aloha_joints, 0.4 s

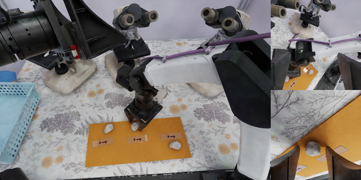R joints 47 116 77 -52 0 91, 219 -17 19, 0 -1 -100, -69 -72 1, 50. L joints -42 57 66 -15 13 -30, 217 42 398, 59 -80 -10, -67 -56 49, 87. Camera -47 -2 571, 61 -2 -79, -5 -100 -1
[-0.734, 0.987, 1.157, -0.268, 0.226, -0.520, 1.00, 0.815, 2.022, 1.339, -0.909, 0.000, 1.589, 0.57]

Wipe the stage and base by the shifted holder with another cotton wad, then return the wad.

[-0.734, 0.987, 1.157, -0.268, 0.226, -0.520, 1.00, 0.815, 2.022, 1.339, -0.908, -0.001, 1.590, 0.00]
